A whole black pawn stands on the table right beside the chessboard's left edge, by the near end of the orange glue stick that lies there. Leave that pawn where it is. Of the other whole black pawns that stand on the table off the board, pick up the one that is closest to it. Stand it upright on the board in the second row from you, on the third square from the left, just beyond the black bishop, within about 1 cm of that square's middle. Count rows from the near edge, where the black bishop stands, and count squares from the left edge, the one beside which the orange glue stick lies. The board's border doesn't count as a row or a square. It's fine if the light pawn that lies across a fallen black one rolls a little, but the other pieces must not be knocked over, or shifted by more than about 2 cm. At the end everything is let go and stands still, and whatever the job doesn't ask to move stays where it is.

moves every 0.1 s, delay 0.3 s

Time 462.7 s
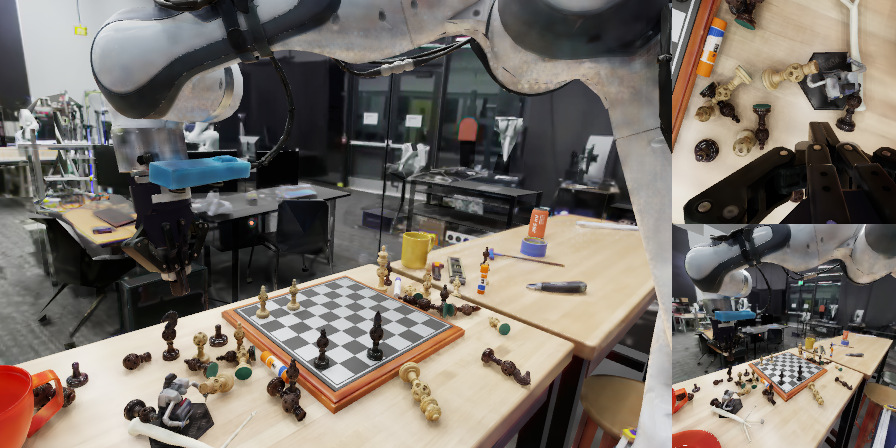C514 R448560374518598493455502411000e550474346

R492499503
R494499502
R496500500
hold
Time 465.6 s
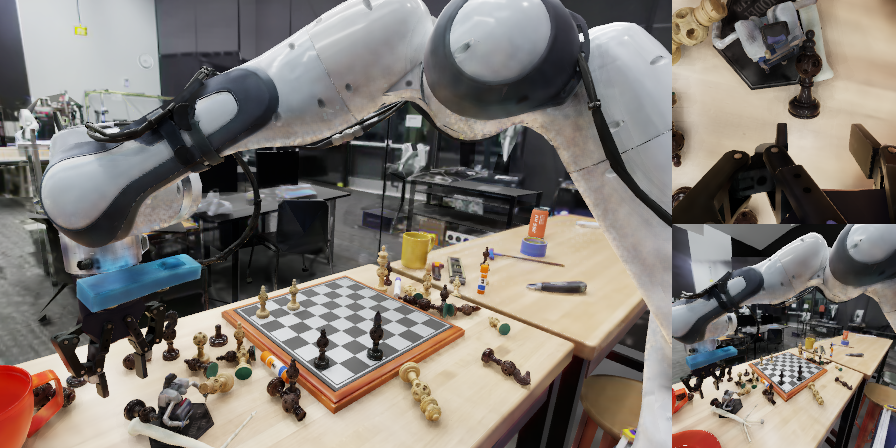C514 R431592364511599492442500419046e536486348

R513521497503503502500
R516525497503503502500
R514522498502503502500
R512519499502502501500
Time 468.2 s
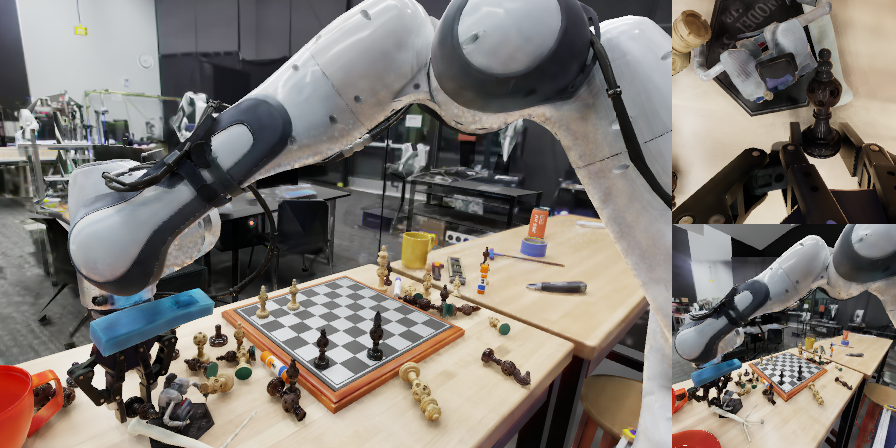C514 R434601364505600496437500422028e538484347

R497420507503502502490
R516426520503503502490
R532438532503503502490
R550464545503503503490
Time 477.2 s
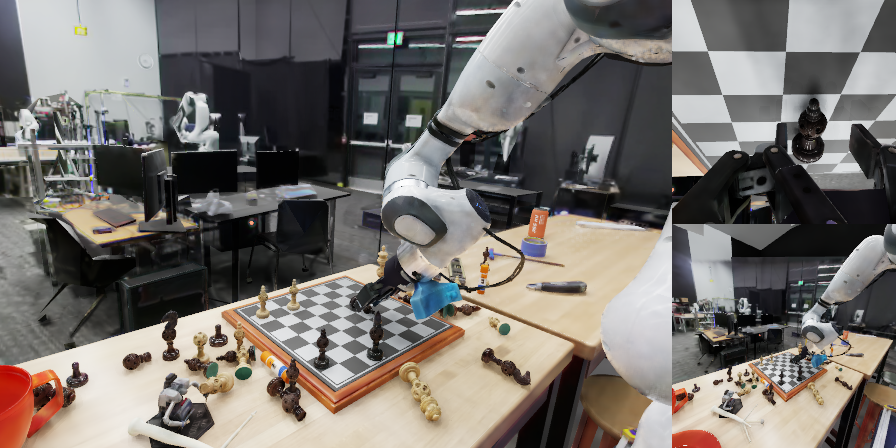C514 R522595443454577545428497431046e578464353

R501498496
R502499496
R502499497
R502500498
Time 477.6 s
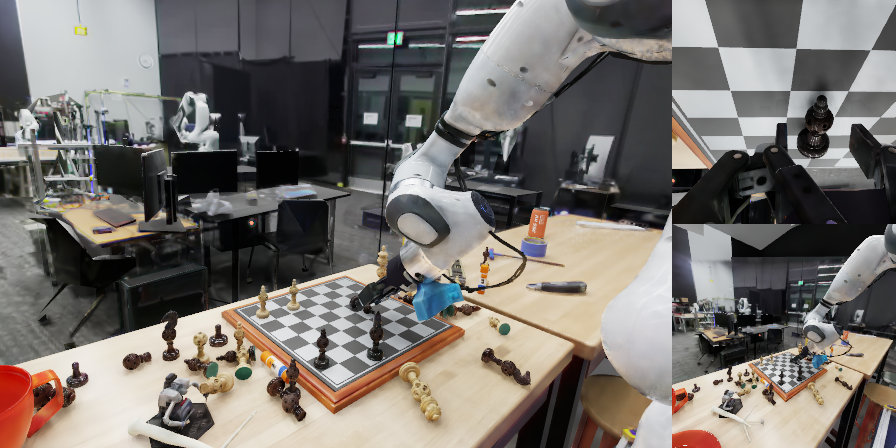C514 R523594444453575546428498431046e579464353

hold
hold
hold
hold
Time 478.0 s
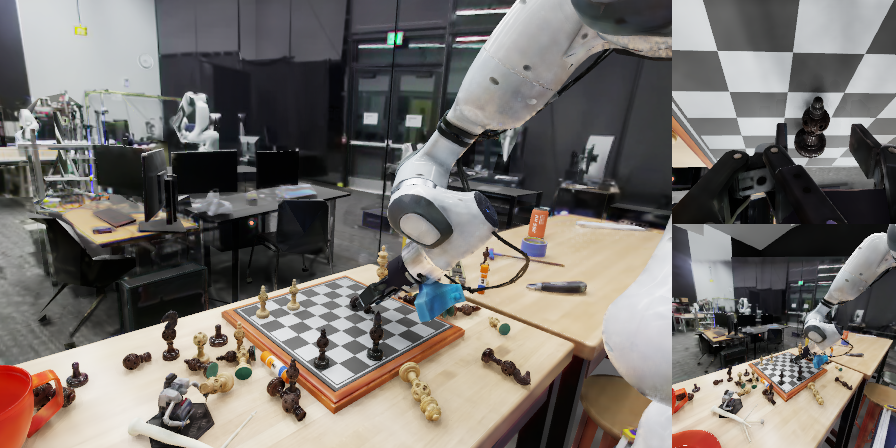C514 R523594443453575547428498430046e579463351

hold
R498504502
R497507503
R497511504
R496514505
R497513506
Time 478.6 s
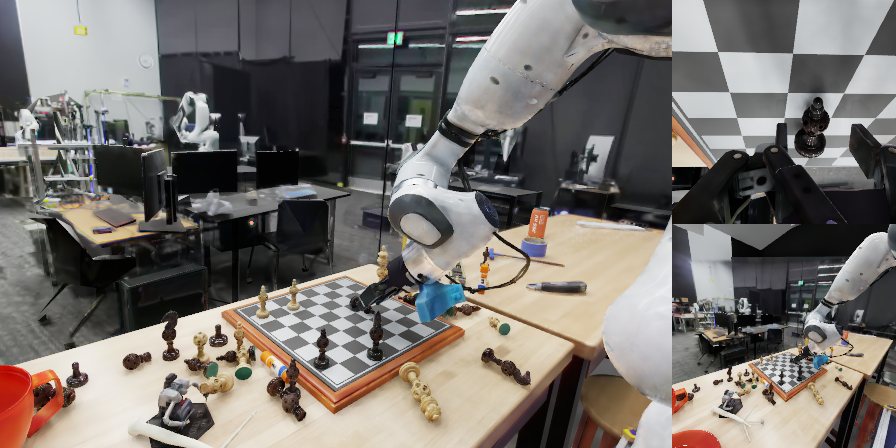C514 R523594443453574547428498430046e579463351

R497512506
R497509507
R497507507
R496506506499500499460
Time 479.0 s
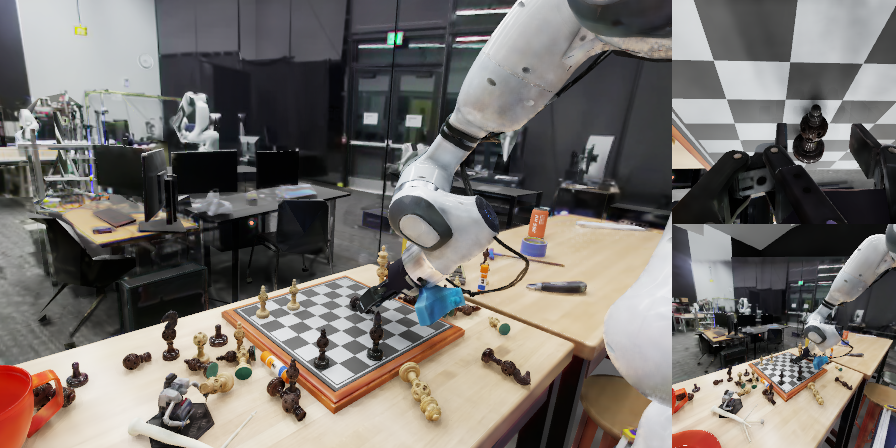C514 R523595442452574547428498430046e579464352

R496506506499500499460
R497506505499500499460
R499505504499500499467
R501504502499500499477
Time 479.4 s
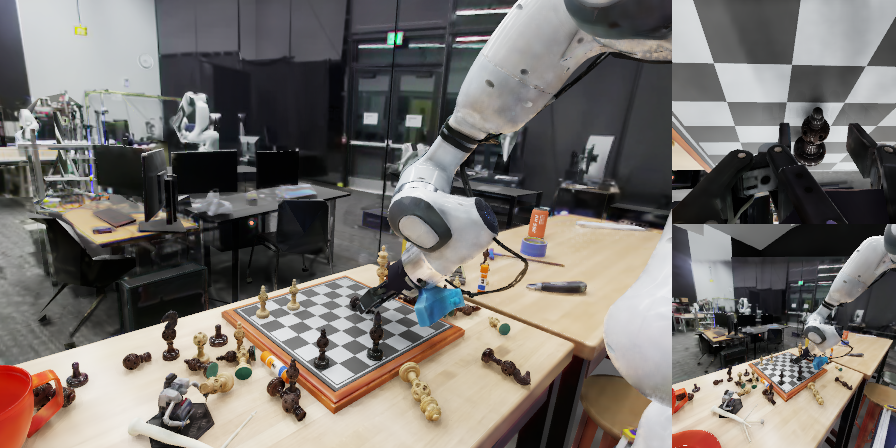C514 R523596443452574547428498430037e579464353

R502503500499500499480
R503503499499500498480
R503503498499500498480
R503503498
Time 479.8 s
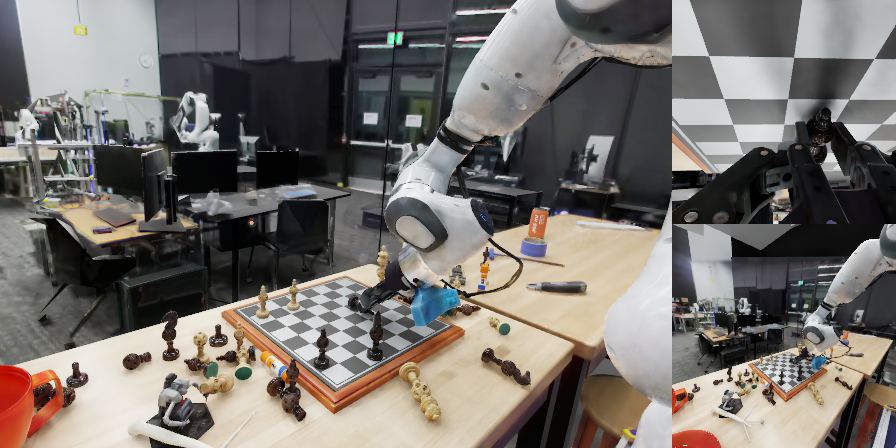C514 R521596444452574547428498430020e578465355

R503503498
R503503498
R503503498
R503503498
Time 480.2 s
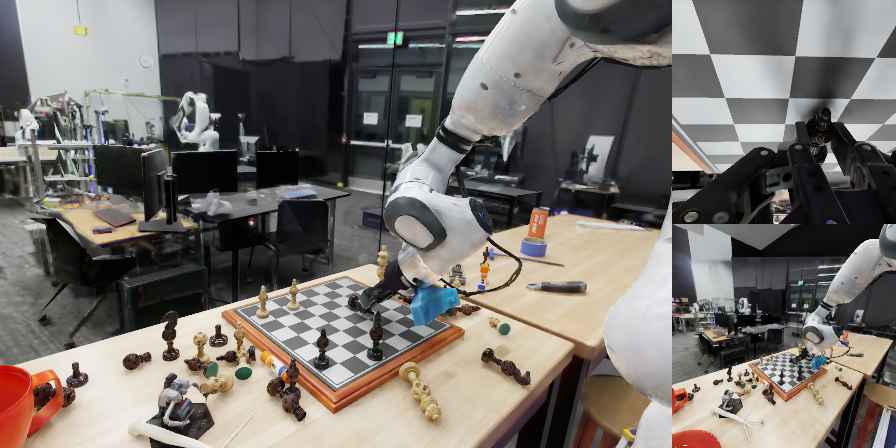C514 R521596445452574547428498430020e578465355

R503503497
R502503497
R502503497
R502499497
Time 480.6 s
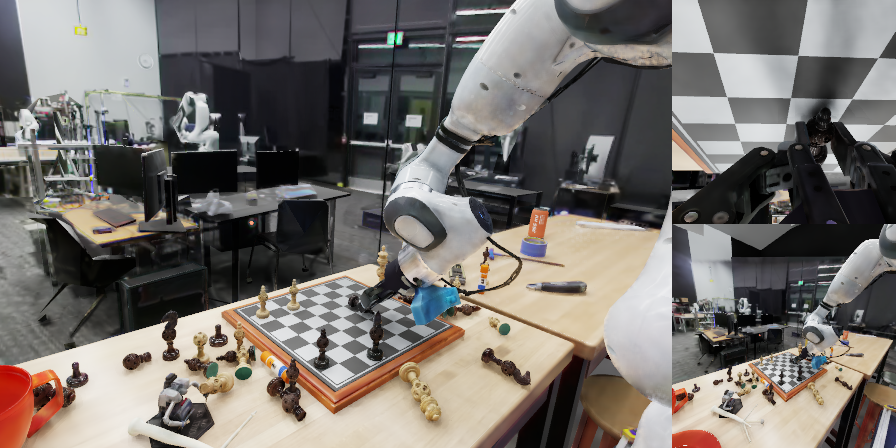C514 R522596445453575547429499430020e578465355

R502494497
R502486497
R501478497
R500469497499501501490
R498460497499502502490
R497453497498502502490
R497450495498502501490
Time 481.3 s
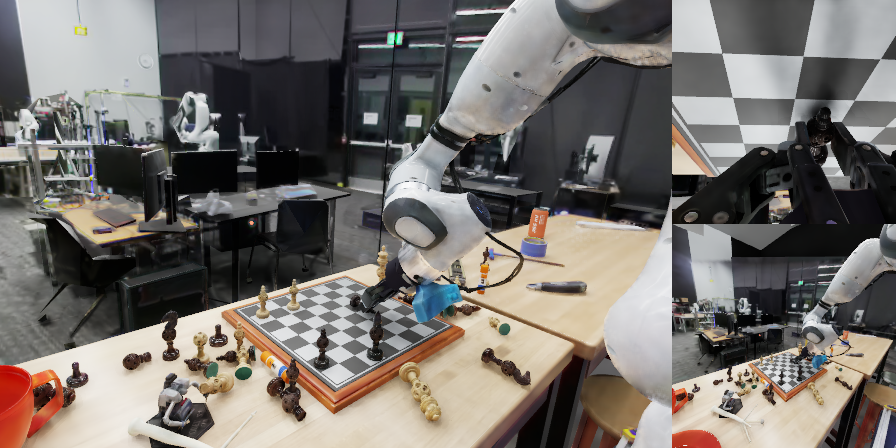C514 R523596445455577545429499430020e578465354

R497452491496502500490
R497461487496502500490
R499465484494503500490
R501473483495503500490
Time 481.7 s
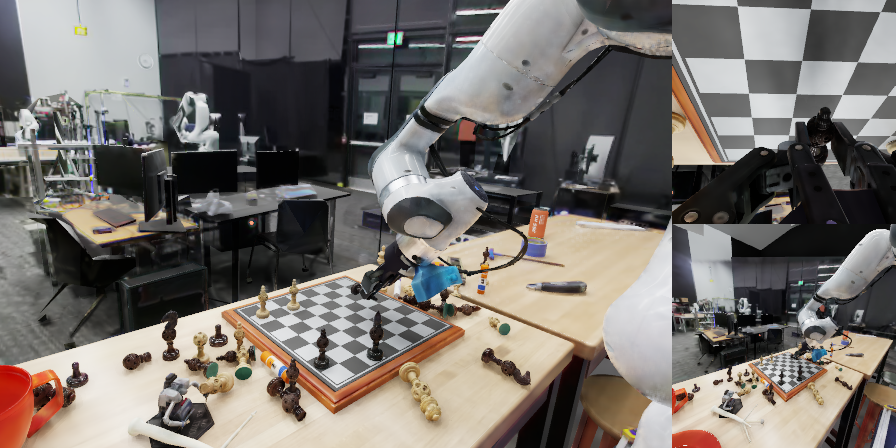C514 R523588447457579543428499431020e579463349

R500474481492503499490
R500478479492502499490
R499475475487503497490
R499476469482504494490
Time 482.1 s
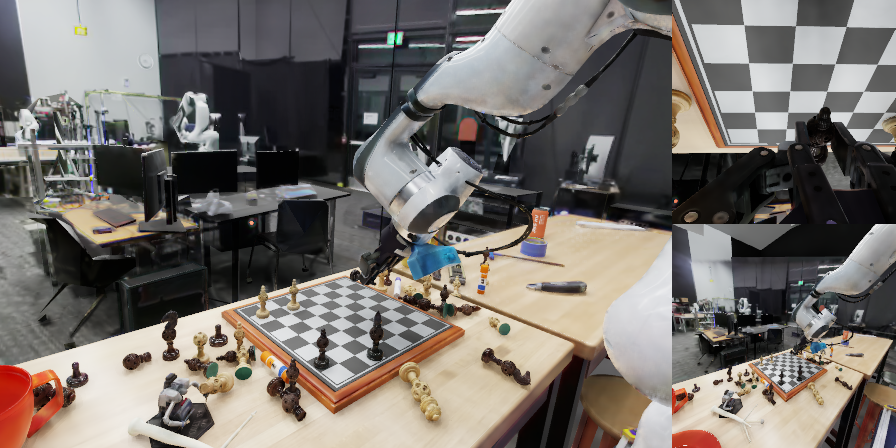C514 R522580447461582541426499432020e580461343

R500476464477506490490
R502479461475508488490
R502481462475509486490
R501486464475509486490
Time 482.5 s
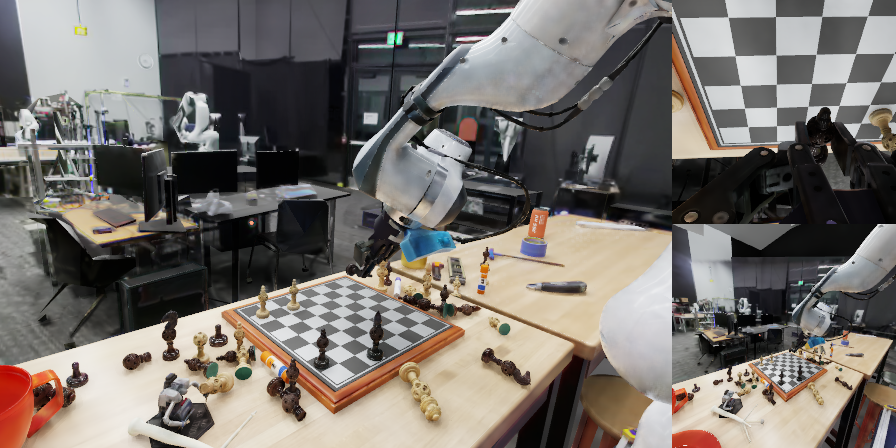C514 R519576445465588533425495434020e581459338

R501489465475508485490
R500492467474508485490
R498494469474508484490
R496496471473508484490
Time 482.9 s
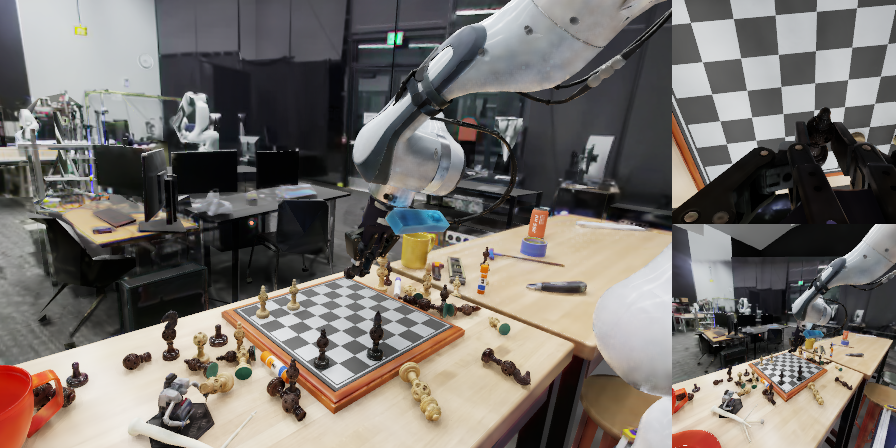C514 R517572436478597514421490440020e582459334

R495497472473508485490
R495498472473508485490
R495499472473508484490
R495501472473508484490
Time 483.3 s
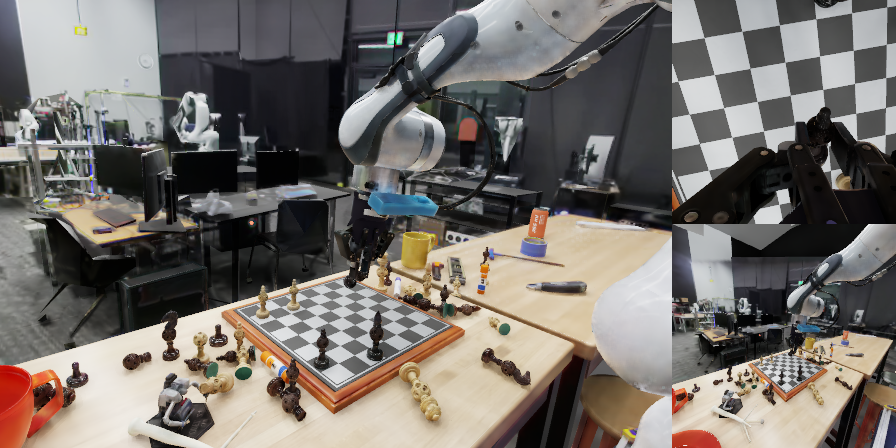C514 R516572427493599492415490448020e581460340

R494502472473507484490
R496504475473507484490
R497505477473507483490
R499501484480505487490
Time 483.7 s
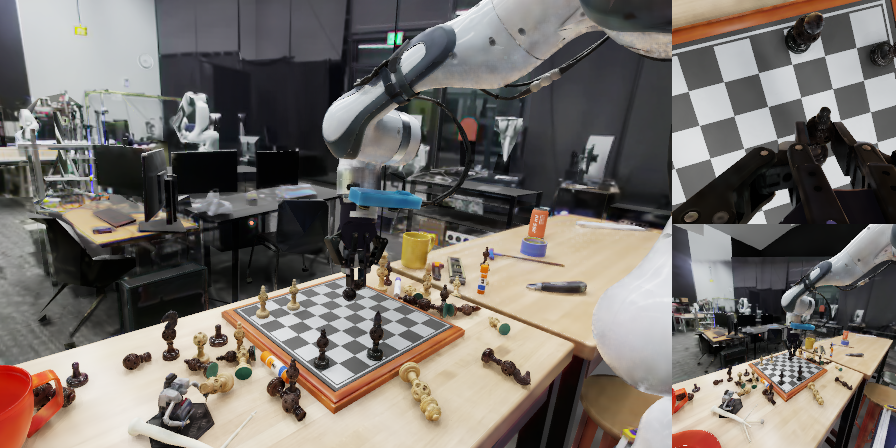C514 R514575421504595469411490456020e579464353

R500500487481505487490
R502497489482504488490
R503493489483503488490
R503493490484503489490
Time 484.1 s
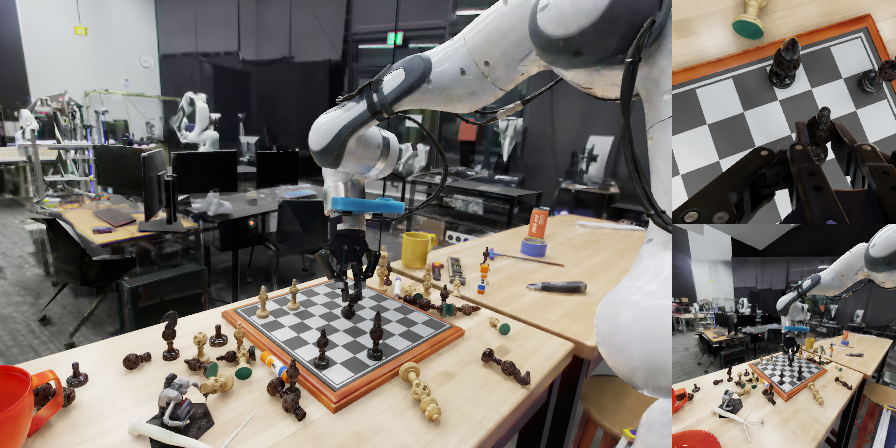C514 R513580416512585449407492464020e577472368

R503492491485503489490
R503491491486502490490
R503488492489501492490
R503487493490501492490
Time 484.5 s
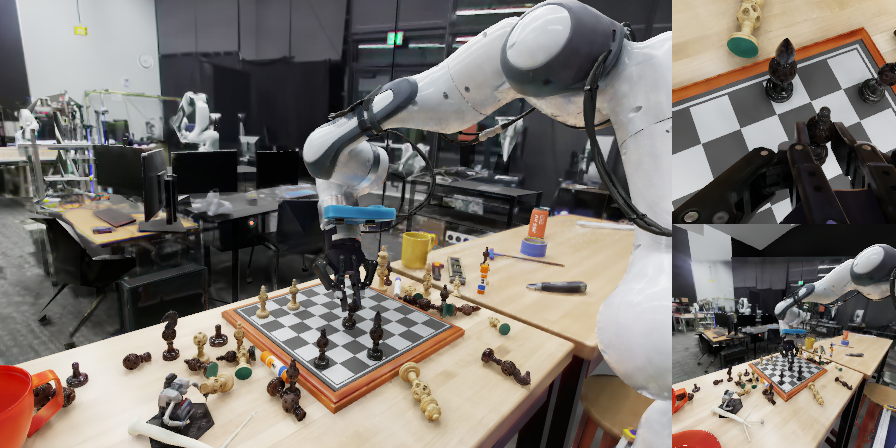C514 R513584414517576437405495468020e574480377

R503486492491501492490
R503484493493500493490
R503482493495500495490
R503480493496499496490
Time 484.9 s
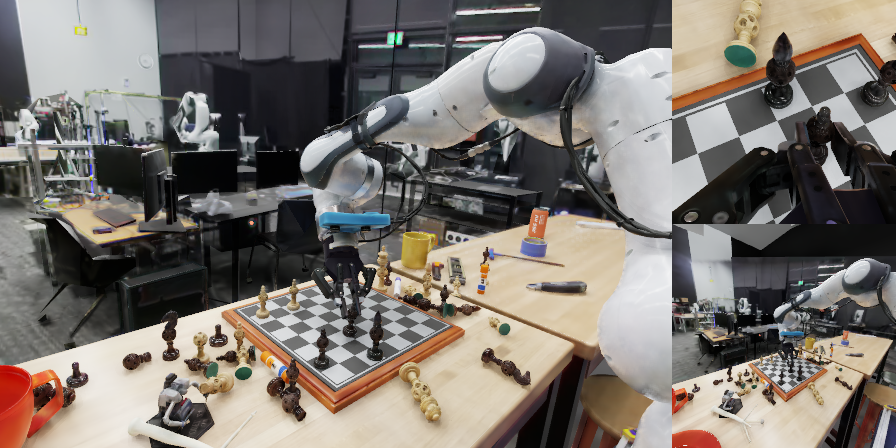C514 R513586414519569430404497471020e572486382

R504479493497499496490
R505478493497499496490
R505478492497499496490
R505481493497499496490
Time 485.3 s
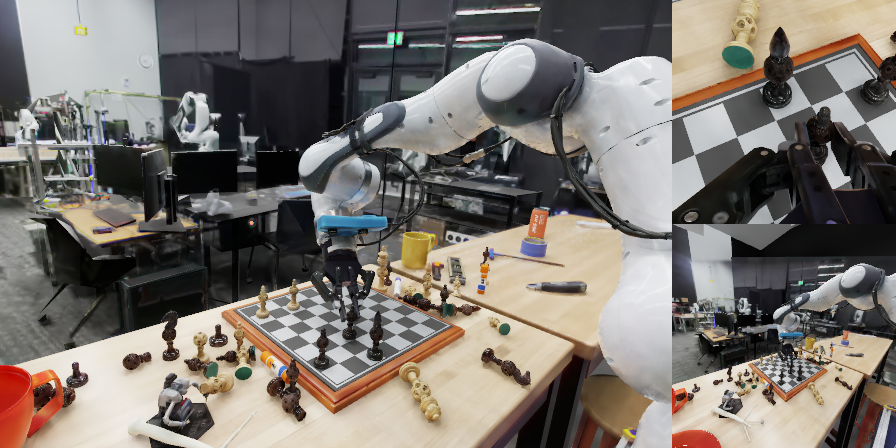C514 R513588414519567428404497472020e571488384

R504485493498499497490
R503491495
R503495496
R502498497
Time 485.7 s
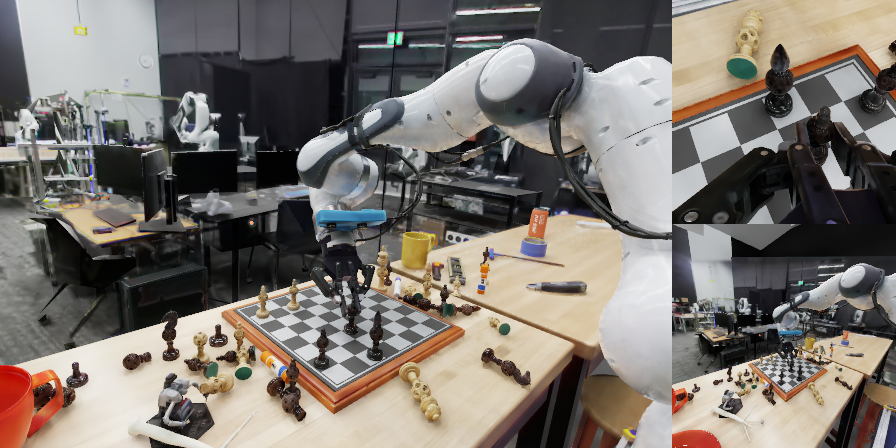C514 R513584413522565427404500471020e571488384

R501499498
R500500498
R500501497
R500501497
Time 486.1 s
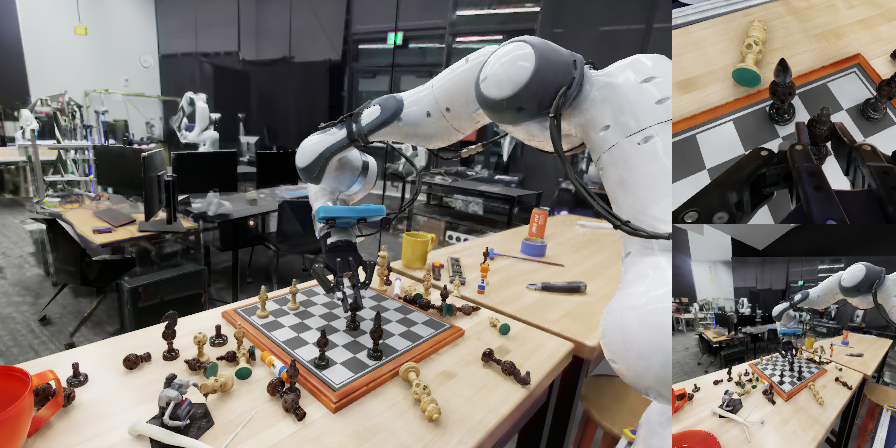C514 R514582413523565427404501470020e570488383

R500501498
hold
hold
hold
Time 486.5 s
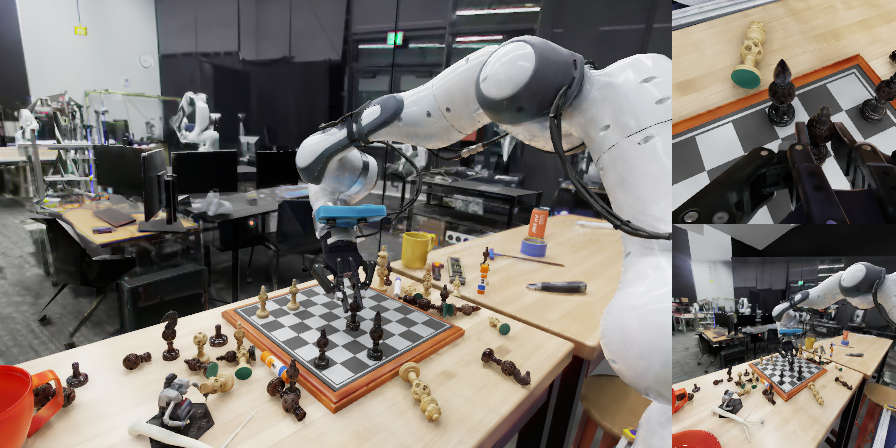C514 R514582412523564427404501471020e571488383

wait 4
R501506498499500501490
R502511494498500501490
R502517492497500502490
R502521491497499502490
R502521493497499502490
R500520496498499502490
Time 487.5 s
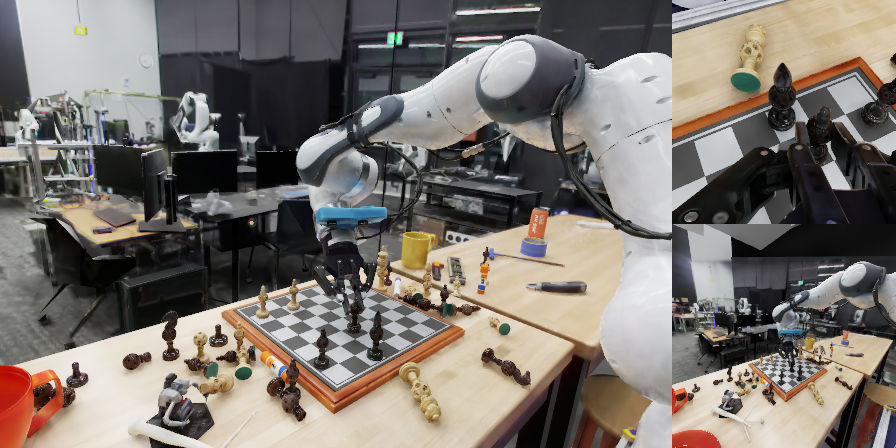C514 R514583411523563426404501471020e571487383

R498516499498499502490
R497514501
R497511502
R497510503
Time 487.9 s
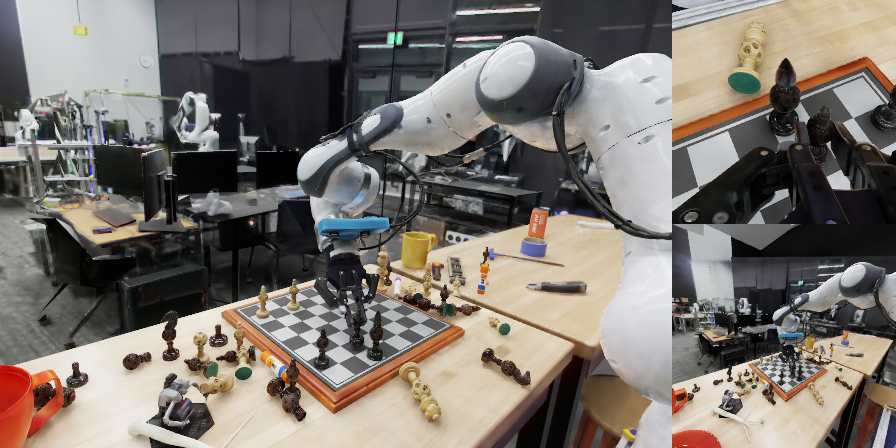C514 R516587408523562425404501471020e571488383

R497509503
R496508503
R496507503
R496507503
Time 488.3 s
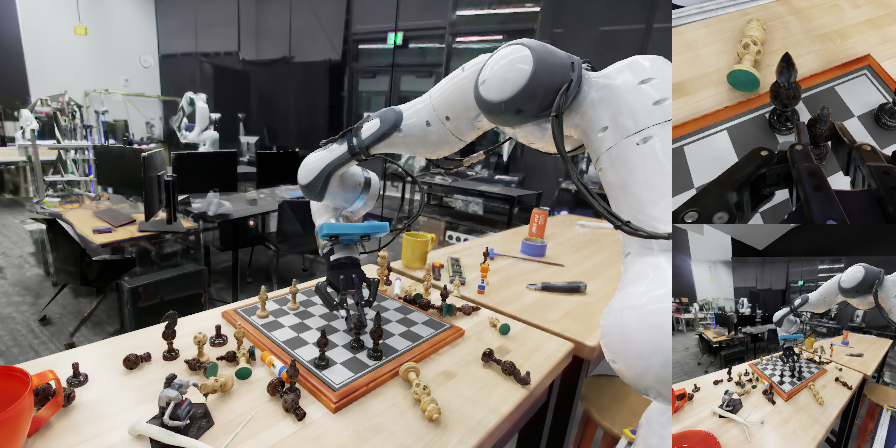C514 R516589408523562425404500471020e571488383

R497506503
R497504503
R497504503
R497504503
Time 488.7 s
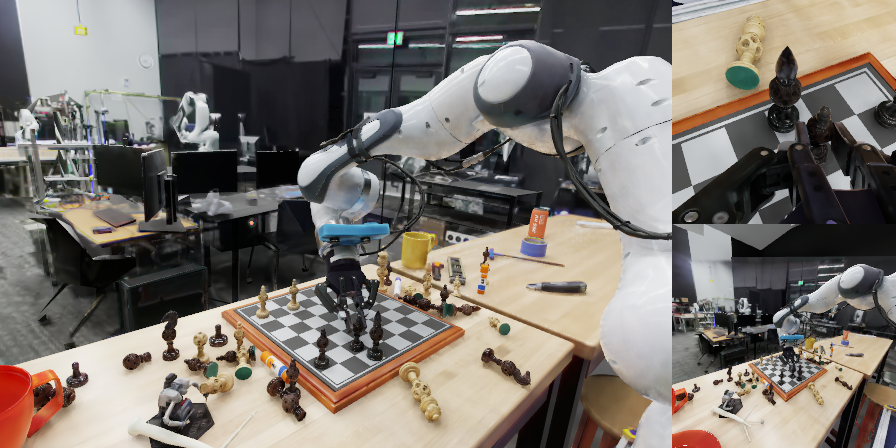C514 R516590408523562425404499471020e571489384

R497504503
R497504503
R497504503
R497504503
R497504503
R497504503
R497504503
R497503503
R497502503
R497502503500500500522
R497502502500500500522
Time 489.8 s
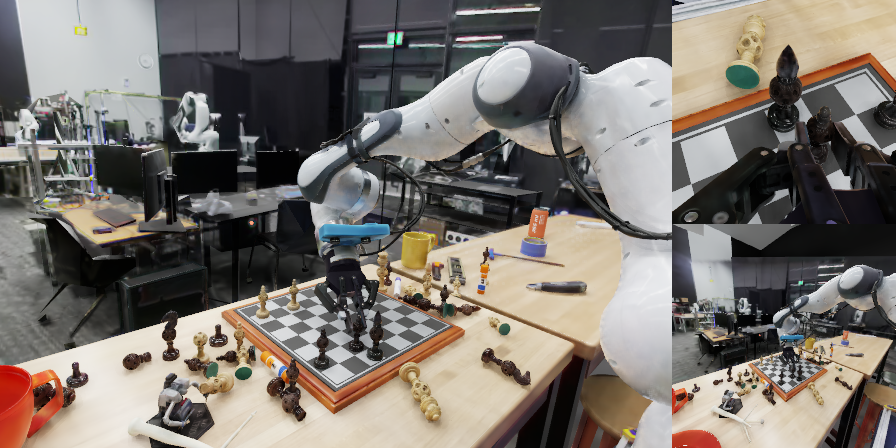C514 R516590408523561424405498470020e571489384

R497502502500500500521
R498500502500500500513
R498498502
R499496502
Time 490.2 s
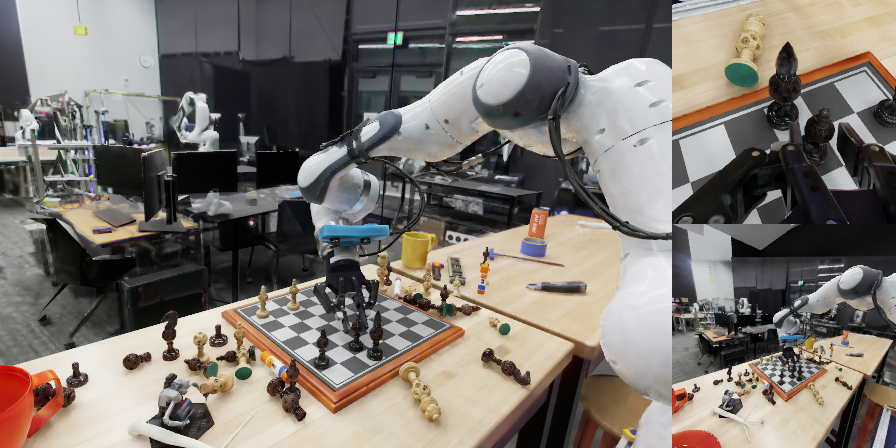C514 R515591408522561424405498470033e571489384

R497491507
R496486513
R494471523
R493459532
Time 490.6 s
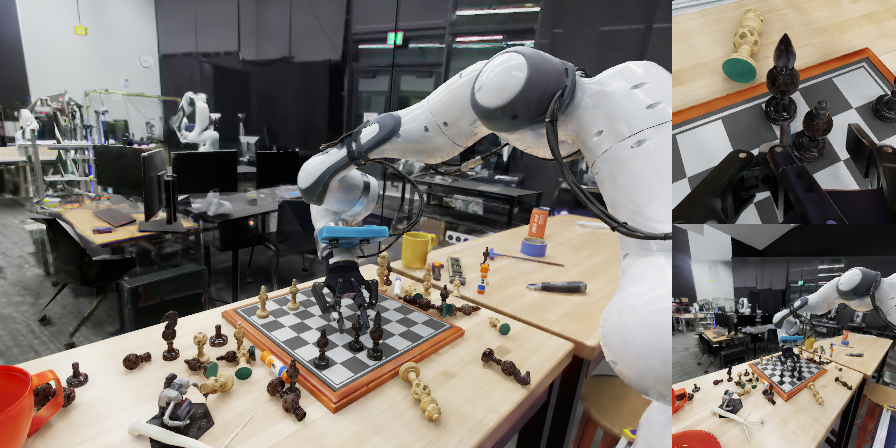C514 R515591409522561424404498471041e570490385

R495446528499500498540
R497438521499500497540
R500445511499501497538
R500454504499501497529
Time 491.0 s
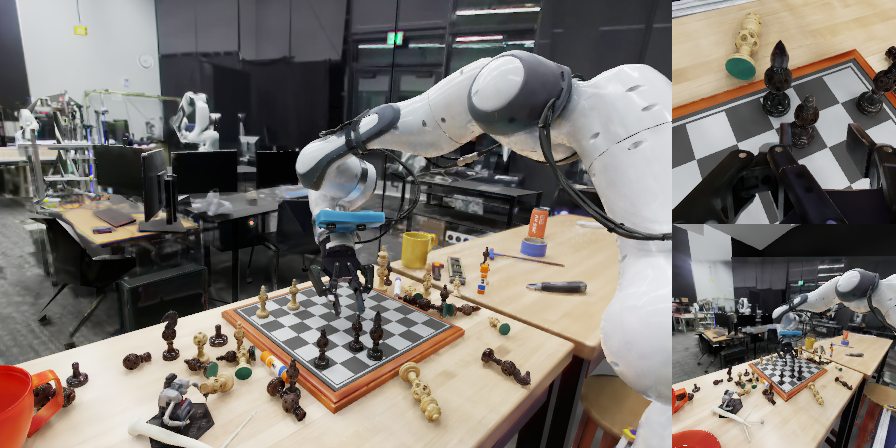C514 R512583415521562425405496470043e569491386

R500471499499501497520
R501483496499502497511
R501490495499502497500
R502493495499502497500
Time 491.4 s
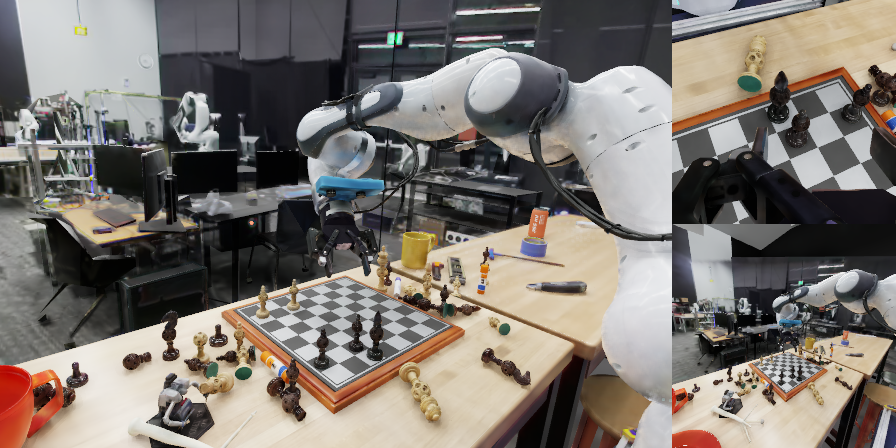C514 R511568420522563425405496469077e568492386

R503493495499502497500
R503493495499502497500
R502493496499501497500
R502495497
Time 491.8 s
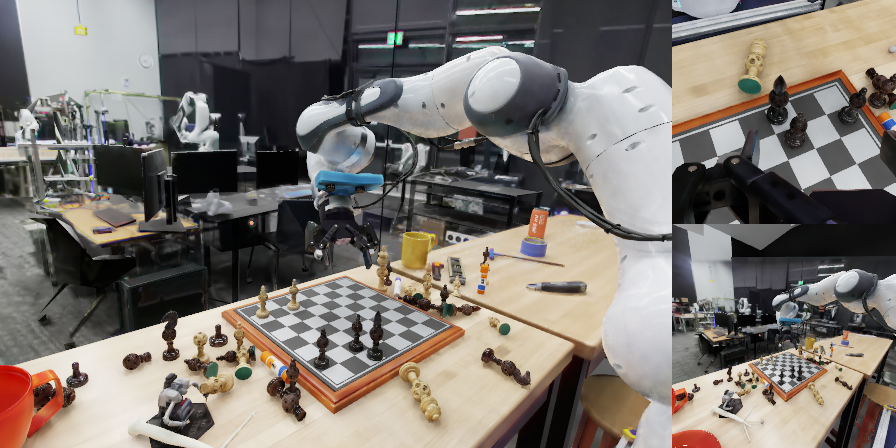C514 R511567420522563425405496469083e568492385

R502496499
R501498500
hold
hold
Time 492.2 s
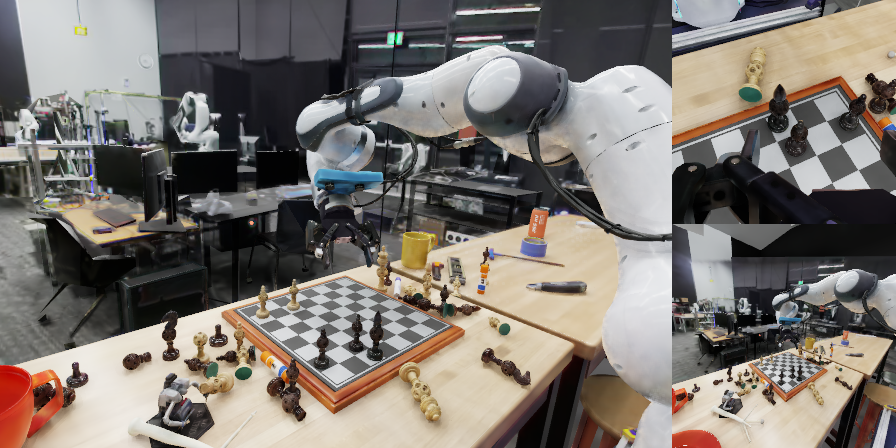C514 R511565419522561424405498470083e568492385

hold
hold
hold
hold
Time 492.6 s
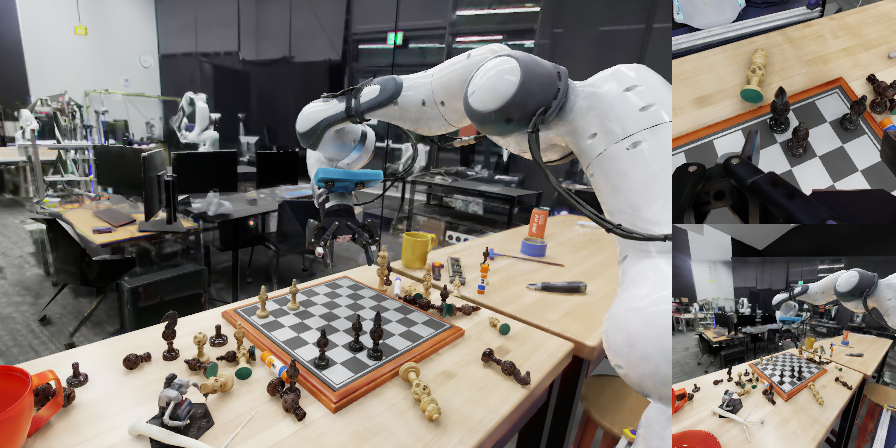C514 R512565419523561424405499470083e568491385

hold
hold
hold
hold
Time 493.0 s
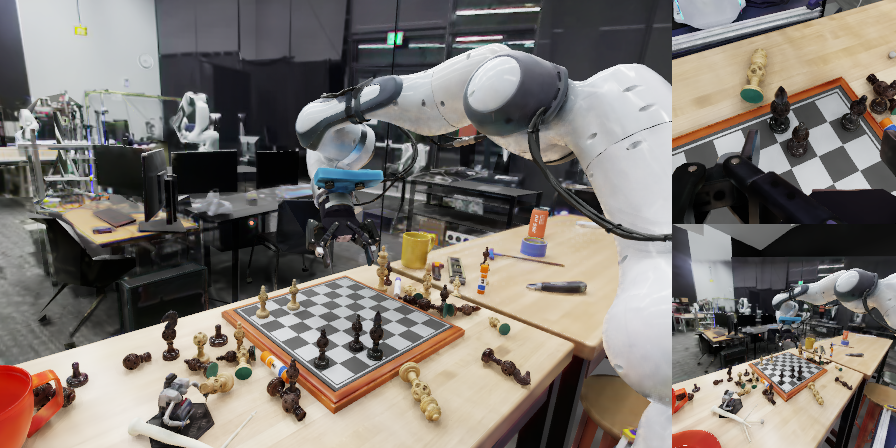C514 R512565419523561424405499470083e568491385

hold
hold
hold
hold
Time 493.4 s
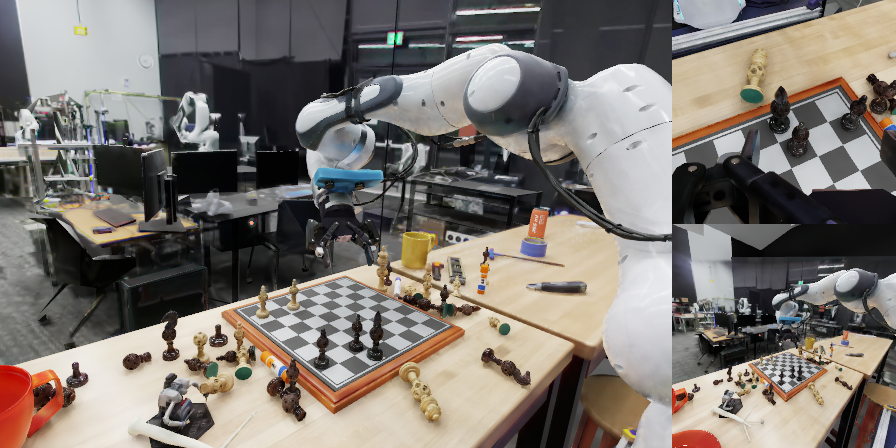C514 R512565419523561424405499470083e568491385

done
